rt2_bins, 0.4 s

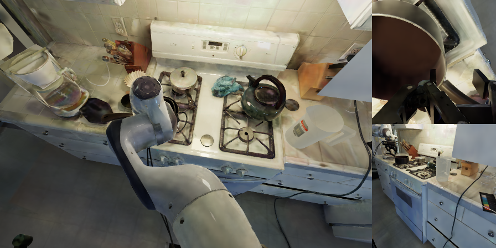R 649 443 152, 19 28 -94, -80 61 2, 52. Camera 331 209 804, 46 8 -89, 17 -99 0

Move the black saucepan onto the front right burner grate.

0 128 128 128 129 128 128 103
